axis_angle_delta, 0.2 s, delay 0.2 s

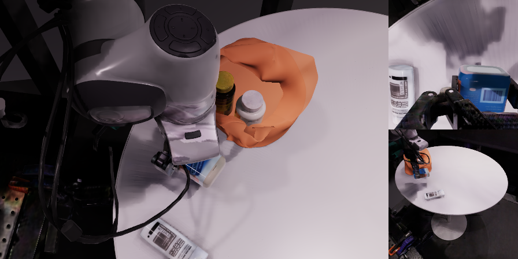R 450 140 89, -1 -1 -100, 42 91 -1, 60. Camera 505 -135 801, -5 41 -91, 99 13 0

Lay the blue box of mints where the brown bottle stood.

position: -0.2 0.1 -4.7; rotation: 0.32 -0.35 0.88 1.2; gripper: 2.0
